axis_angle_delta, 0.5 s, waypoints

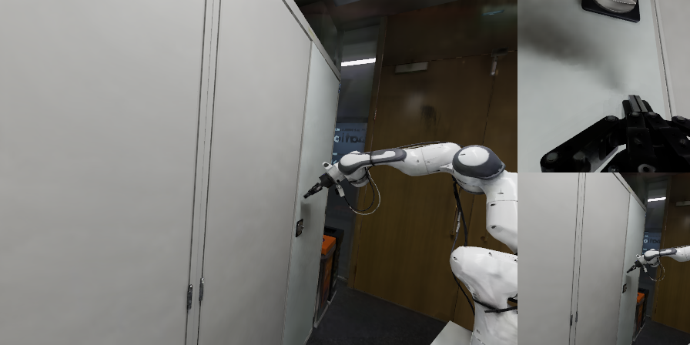R 739 10 423, 57 43 -70, -63 78 -3, 0. Camera -53 899 630, 81 -58 -9, -58 -81 8

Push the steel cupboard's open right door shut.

position: 1.7 0.6 -1.1; rotation: 0.67 0.65 -0.36 1.9
